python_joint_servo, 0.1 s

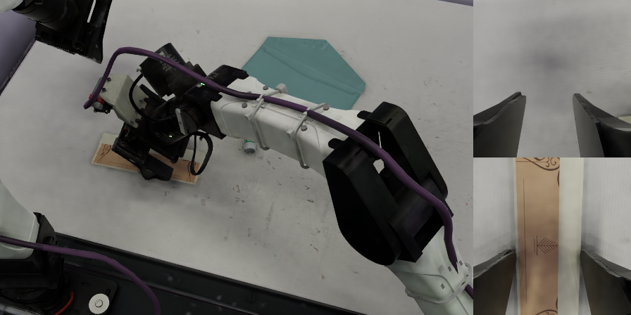R joints 61 142 118 -30 -20 -25, 251 232 18, -2 65 -76, 100 4 0, 63. L joints 15 93 69 -35 11 18, 372 382 105, 53 -6 -84, -12 -99 -1, 46. Camera -120 -10 702, 50 13 -86, 26 -97 0
right.servo_j([1.061, 2.482, 2.053, -0.532, -0.344, -0.436])
right.gripper.move(0.063)
left.servo_j([0.261, 1.629, 1.196, -0.614, 0.200, 0.318])
left.gripper.move(0.046)

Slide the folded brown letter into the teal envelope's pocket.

right.servo_j([1.043, 2.435, 2.116, -0.666, -0.313, -0.439])
right.gripper.move(0.057)
